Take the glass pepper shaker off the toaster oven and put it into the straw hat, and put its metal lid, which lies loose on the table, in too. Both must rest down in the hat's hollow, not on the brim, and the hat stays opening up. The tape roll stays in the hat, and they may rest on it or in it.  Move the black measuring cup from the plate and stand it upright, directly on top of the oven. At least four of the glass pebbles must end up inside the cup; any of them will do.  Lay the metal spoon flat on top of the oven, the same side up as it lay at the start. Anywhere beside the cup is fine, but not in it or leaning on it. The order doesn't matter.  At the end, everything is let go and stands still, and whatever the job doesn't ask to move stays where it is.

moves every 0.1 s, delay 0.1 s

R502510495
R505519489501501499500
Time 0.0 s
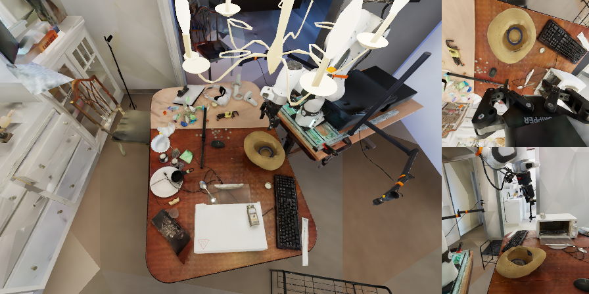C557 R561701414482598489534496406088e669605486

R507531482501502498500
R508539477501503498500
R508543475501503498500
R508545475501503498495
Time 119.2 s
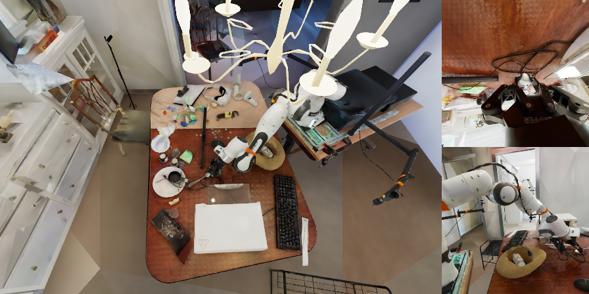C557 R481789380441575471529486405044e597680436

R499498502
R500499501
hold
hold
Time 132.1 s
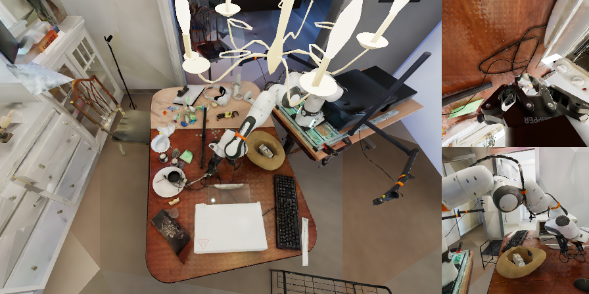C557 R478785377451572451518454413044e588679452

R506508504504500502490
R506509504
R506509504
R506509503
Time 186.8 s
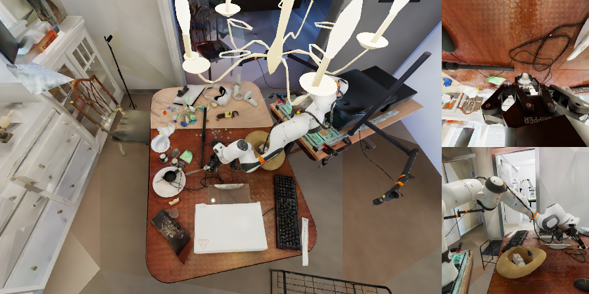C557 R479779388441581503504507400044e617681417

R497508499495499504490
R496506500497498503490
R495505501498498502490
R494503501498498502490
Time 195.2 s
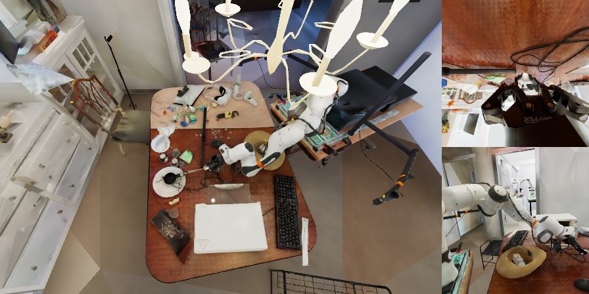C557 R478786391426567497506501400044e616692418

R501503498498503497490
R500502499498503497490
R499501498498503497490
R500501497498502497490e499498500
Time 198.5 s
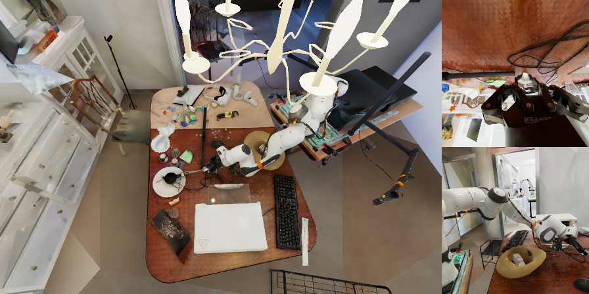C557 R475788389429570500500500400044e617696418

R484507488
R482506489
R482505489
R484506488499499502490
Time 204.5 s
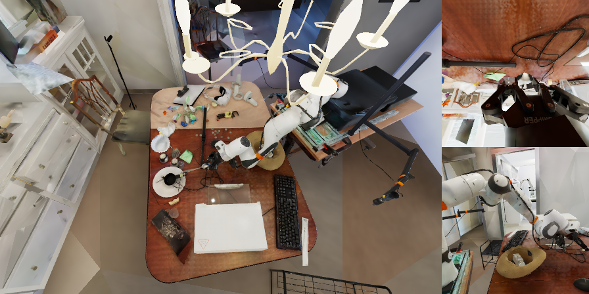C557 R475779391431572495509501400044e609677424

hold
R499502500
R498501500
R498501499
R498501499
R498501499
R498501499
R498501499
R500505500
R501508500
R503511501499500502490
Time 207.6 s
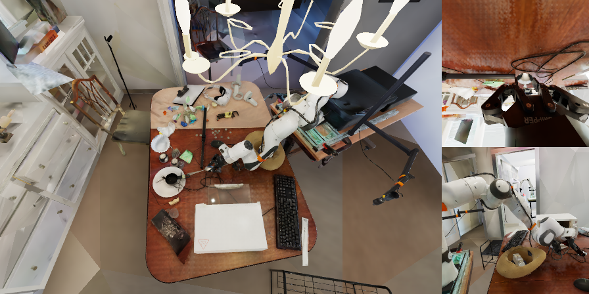C557 R480789391430571492511500401044e609683423

R498500499
R498500499
hold
hold
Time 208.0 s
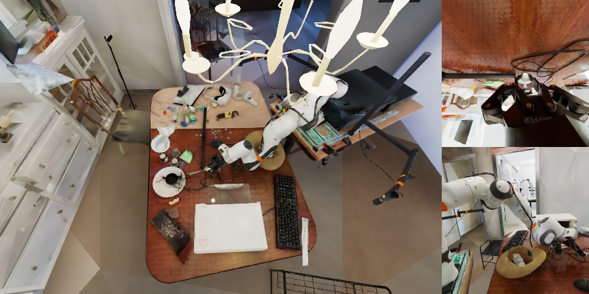C557 R479789391430570492511500401044e608683424

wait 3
R501501500501501499490
R501501499501501498490
R502501498502502497490
R502501498502503496490
R503501499502503495490
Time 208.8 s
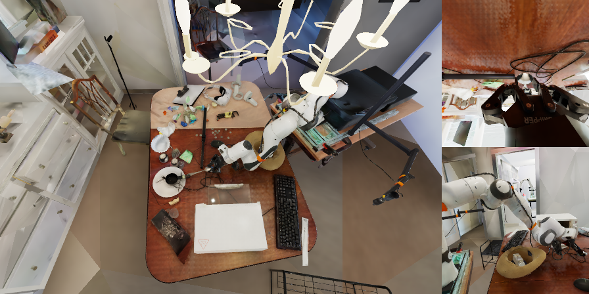C557 R480790391431572492512500401044e608683424

R503501499501504496490
R503500500501504497490
R502499501500504498490
R503499497500505498490
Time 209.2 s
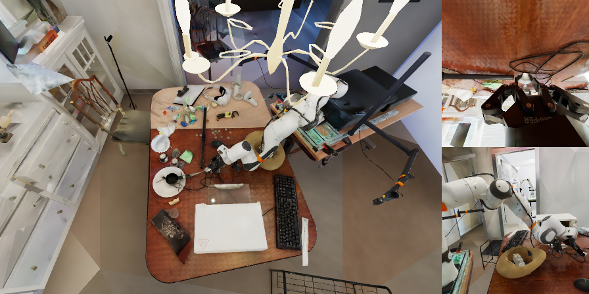C557 R480790390433574494511502401044e609683423

R504500494499507499490
R504500495499507499490
R504500493499507500490
R504500493500507500490
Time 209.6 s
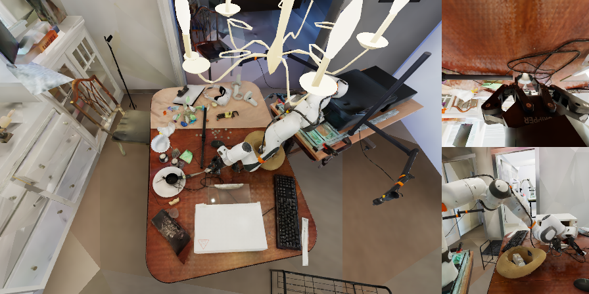C557 R480790388433575496509502400044e611684421

R503500494500507500490
R503499493499507500490
R502499492499507500490
R502499493499507500490
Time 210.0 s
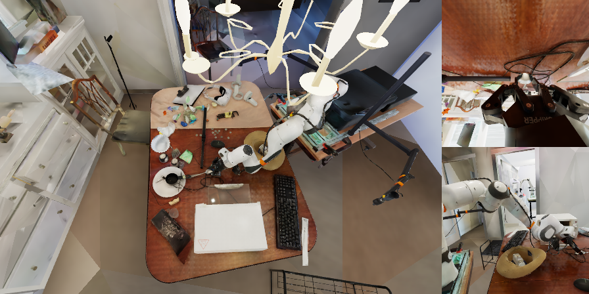C557 R482790386433575498505502400044e614687419

R501498496499506500490
R500498498499505500490
R500498500499504500490
R499497501499504500490
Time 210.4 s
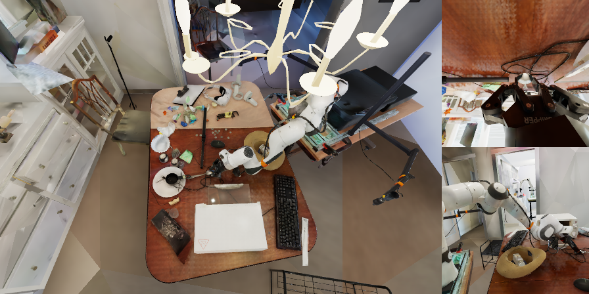C557 R482790384433575500503502400044e616688418

R500497502499504500490
R500497501499504500490
R501498500
R501499499
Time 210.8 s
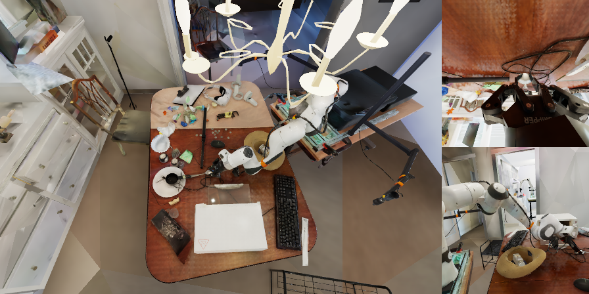C557 R482790385433575501500502400044e616689418

hold
hold
hold
hold
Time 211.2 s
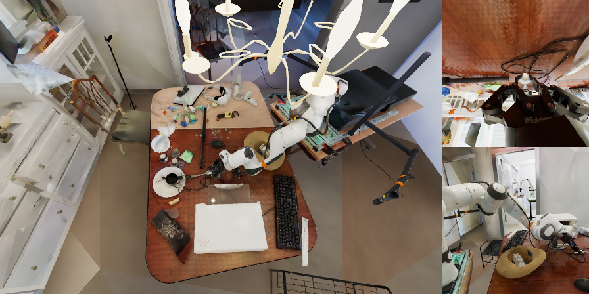C557 R482790384433575502499502400044e617689417

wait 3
R501499498
R501498497499499502490
R501497497
R501497497499499503490
R500496498499499504490
R500495498499500505490
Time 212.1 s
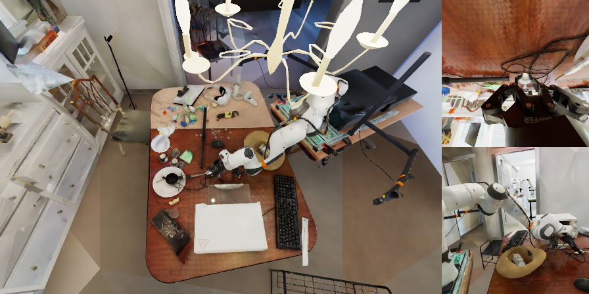C557 R482790384433574502499501400044e617689417

R499492499499500505490
R498489500499500505490
R497487500499499505490
R496486501500499505490
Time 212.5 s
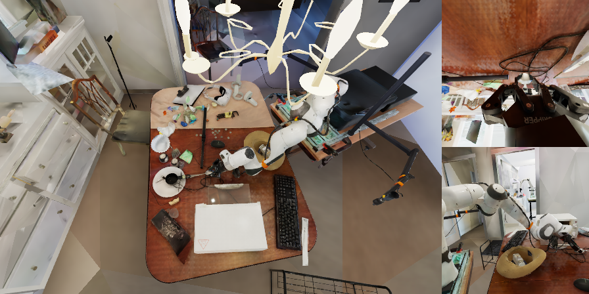C557 R481788383431572501499500400044e618690416

R497486501500499505490
R498486500500499505490
R499489498499498504490
R500492497499497504490
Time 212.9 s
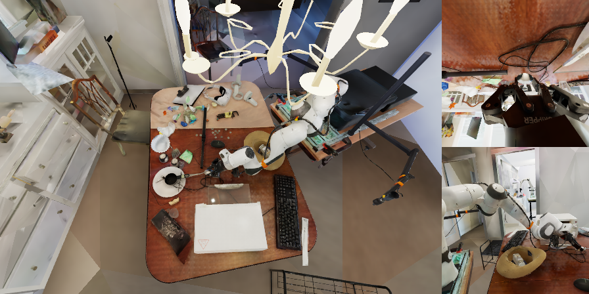C557 R479785382428570500500500400044e618690416

R501495496499495503490
R502497495500493503490
R502499494500492502490
R501499493500491501490
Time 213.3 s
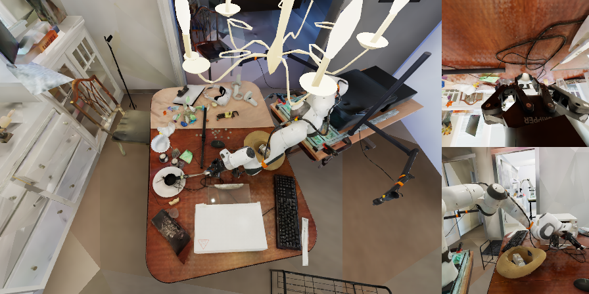C557 R479784381426568497503499400044e618690417

R499497492501491500490
R498495490500491500490
R497492488500491500490
R497492487500491500490
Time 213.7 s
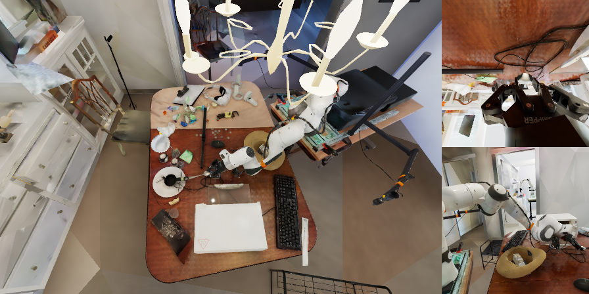C557 R479785380426567493509500400044e615690418

R498495487500491500490
R499498488500491500490
R501501490500493499490
R503503491500494499490
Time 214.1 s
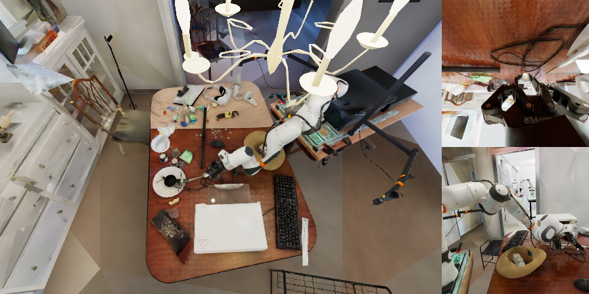C557 R478786378427568489514500401044e612690420

R504503492501495499490
R505503493501496499490
R504503494501496498490
R504503494501497498490
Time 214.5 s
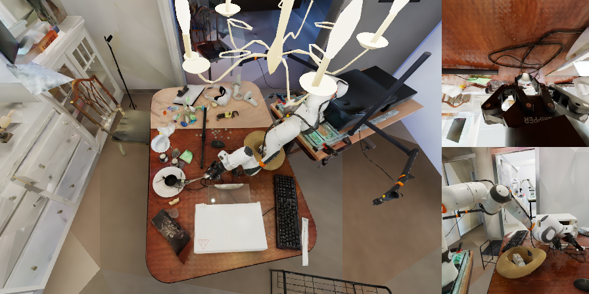C557 R478787377428568488516499401044e611690421

R503503495502497497490
R503503496502497497490
R502503496502497497490
R502502497502497496490
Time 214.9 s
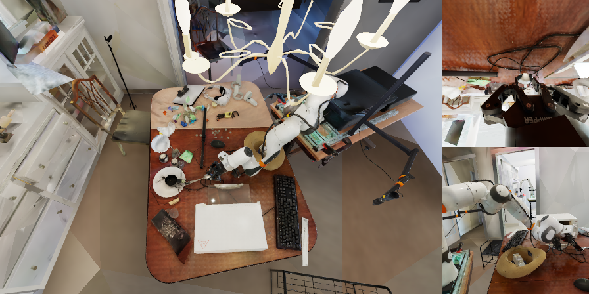C557 R479789376430570488516499401044e611690421

R502502497502497496490
R502501497502497496490
R504500499503496496490
R505500500503496495490
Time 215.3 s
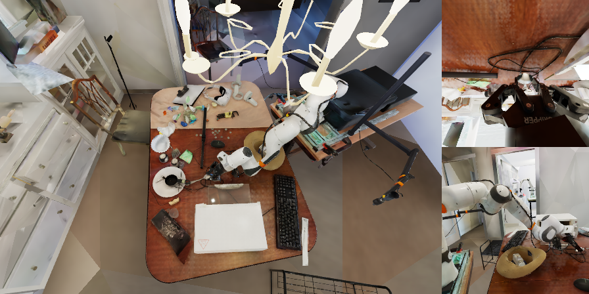C557 R479790376431572489516500401044e610690422

R508497505505495496490
R511494510506495496490
R514491515507494497490
R517490519508494497490
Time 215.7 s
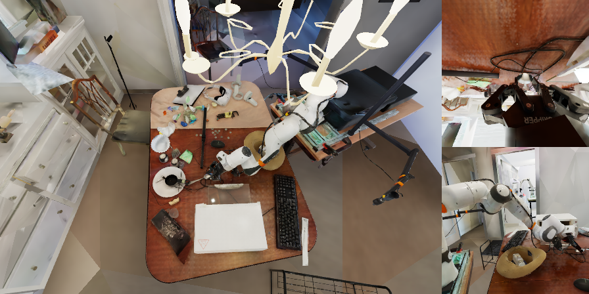C557 R479790378433573490518503402044e610689422

R516489517510493497490
R514488512511492499490
R512487508512490499490
R510488507514490500490e507478496
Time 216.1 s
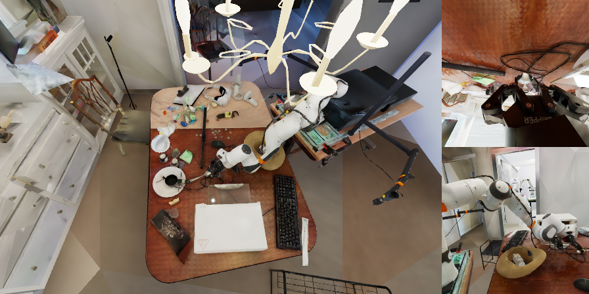C557 R480788382434574493523511403044e610685422

R508488507515490500490
R506488509515490501490
R505487509515491501490
R505488508515491501490
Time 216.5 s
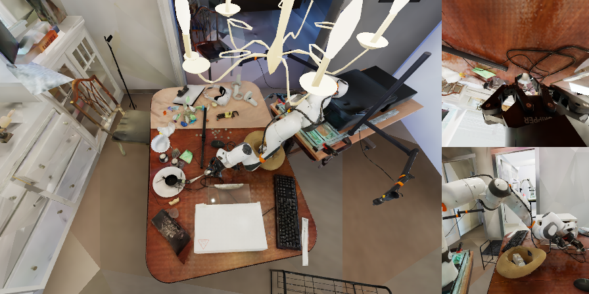C557 R479786384432574497532525409044e611683421

R505488507516490501490
R504489507516490501490
R503490507516490501490
R502490508516490501490
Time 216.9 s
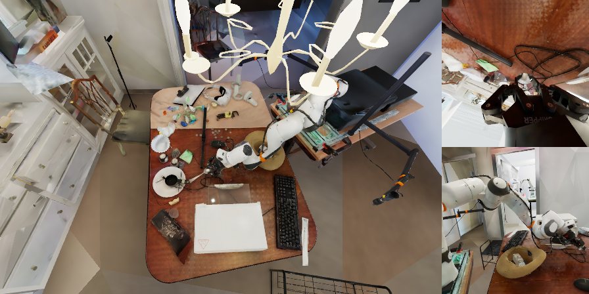C557 R478783385431572501537536415044e612682420

R502491508516489501490
R501491508516489501490
R501492508516489501490
R501492507516489502490
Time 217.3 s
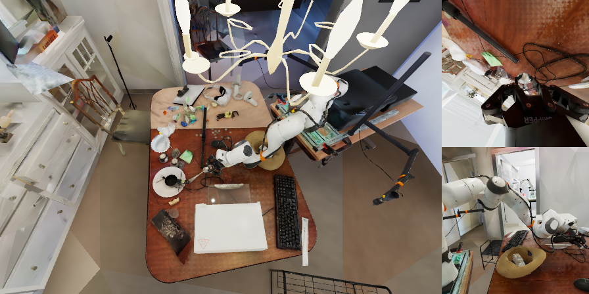C557 R477780386430571504544548424044e614682419

R501492507516490502490
R501493507516490502490
R503495505513492501490
R504498504509494500490
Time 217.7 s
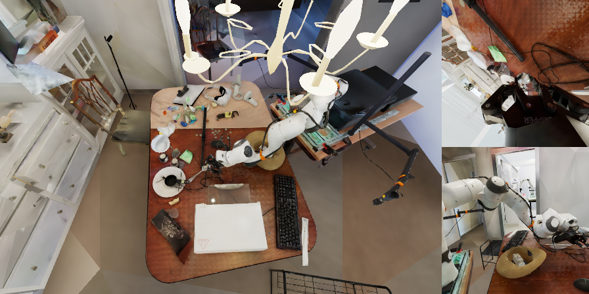C557 R475778388428568507548558434044e614682419

R504499503506496500490
R505500503504497500490
R505500503504498500490
R505500503503498499490
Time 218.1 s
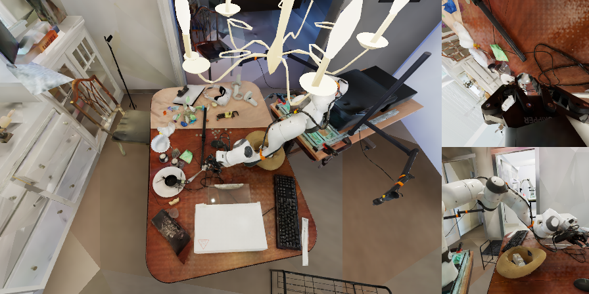C557 R475777388427568508549561438044e615682418

R505500502502498499490
R504499502
R502498501
R502497500
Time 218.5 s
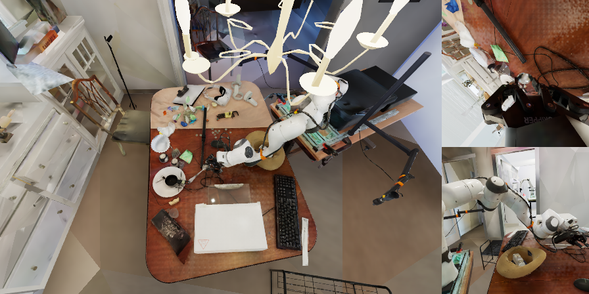C557 R476778389427568509551562440044e615682418

R501496499
R501497498
R501499498
R502501498
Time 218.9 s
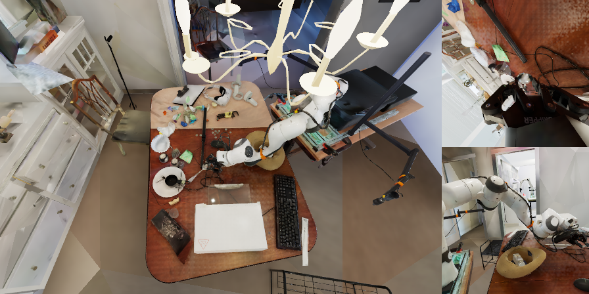C557 R476777389427568509551562441044e615681418

R501502499
R501502499
hold
hold
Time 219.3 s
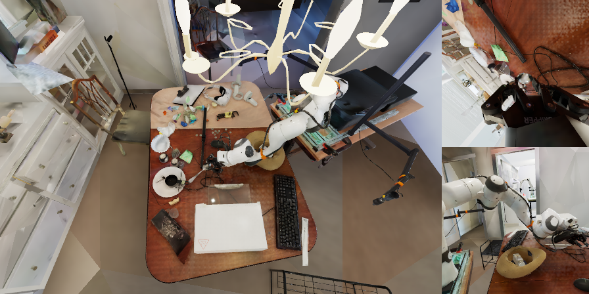C557 R477777388427568508551562440044e616680418

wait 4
R497498502504498501490
R495496503508495502490
R494493503511493503490
R492491505513492503490
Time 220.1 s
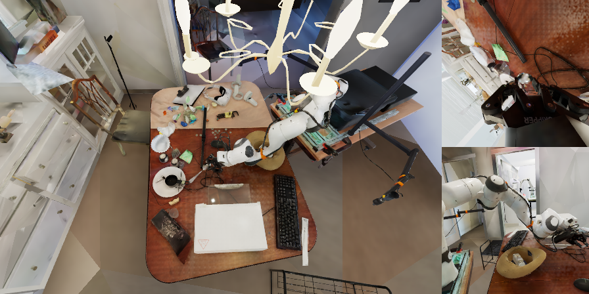C557 R476777389427568509553565445044e615680418

R492490505514492504490
R493490505514492504490
R493491504515492504490
R494492504515492505490
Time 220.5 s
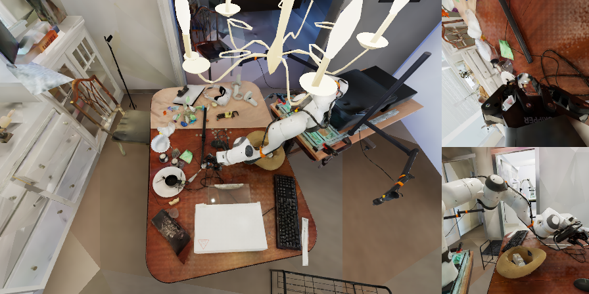C557 R474774390425566510556571457044e615680418

R494493504514492505490
R495494503513493505490
R496496501510495504490
R497498500507497504490
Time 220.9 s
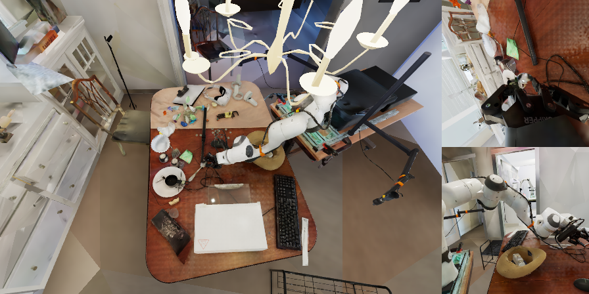C557 R473772392423563512557576470044e616680418

R498499499504498503490
R498499498503499503490
R498499498502499503490
R498499498502500503490
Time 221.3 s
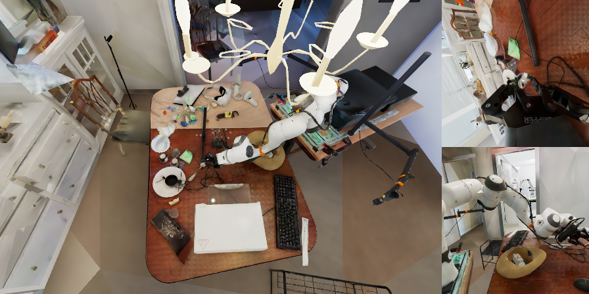C557 R473772392423562512558577473044e616680418

R498500498502500503490
R499501498
R499501498
R498501499
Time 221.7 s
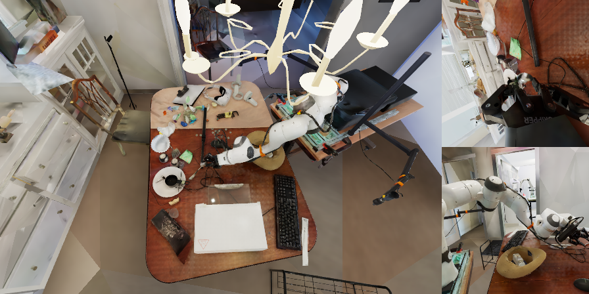C557 R473771392421560513556579476044e617682417

R498500499
R497499499
R498499499
hold
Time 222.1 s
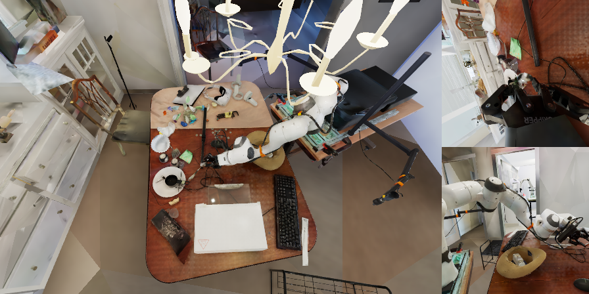C557 R473771392421559513555580475044e618683416

hold
hold
hold
hold
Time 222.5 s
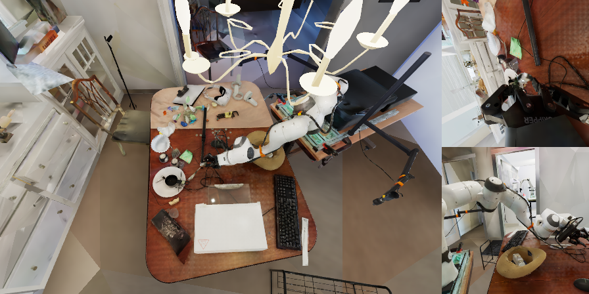C557 R472771391421559513555579475044e618683416

hold
hold
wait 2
R499500496
R498500494
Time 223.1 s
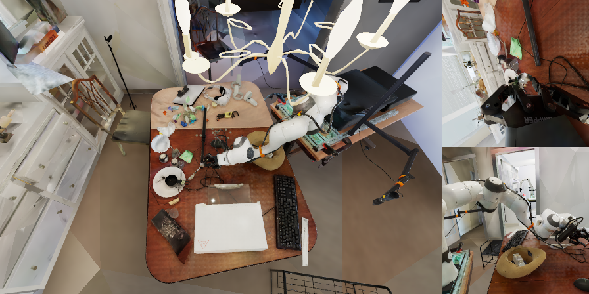C557 R472771392421559514555579474044e618683417

R497499490
R496499488
R496500486
R496501485
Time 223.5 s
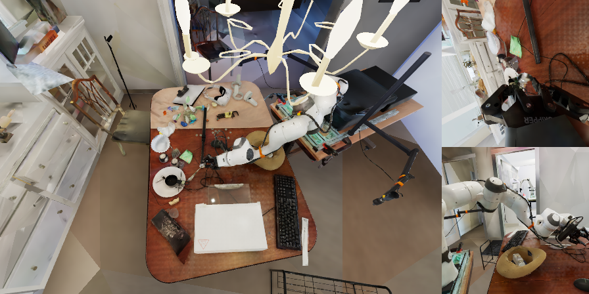C557 R472771389421560514555579474044e617683417

R496503485
R496504484
R495504484
R494503484
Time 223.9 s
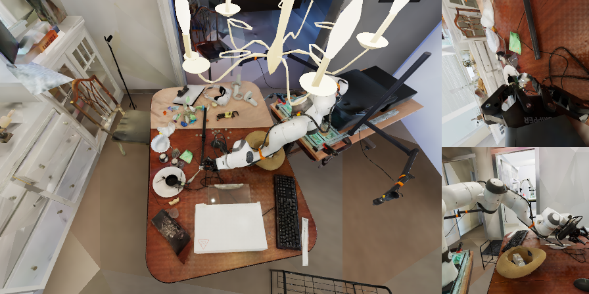C557 R471771385421560514556579474044e616685418

R492502485
R491501485
R490501485
R489501485
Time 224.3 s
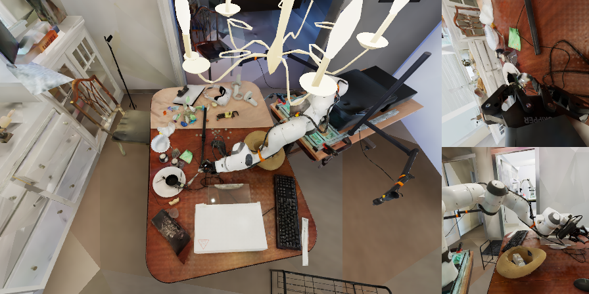C557 R470771381421560514556579474044e614688419

R489502486
R489502487
R492502491
R492502491e487507511
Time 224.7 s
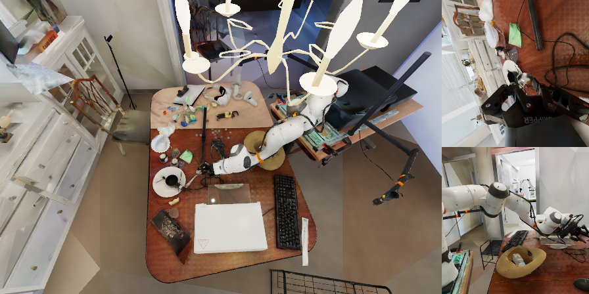C557 R467771378421560514555579474044e611691421

R492502492e487507512
R493500493
R492499493
R492499493
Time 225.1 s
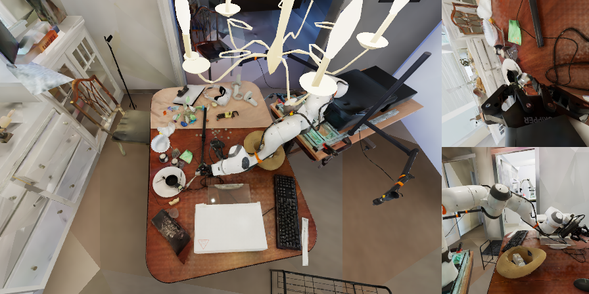C557 R465772376422561514556578474044e608692424

R493501493
R495501495
R497501496
R498501497
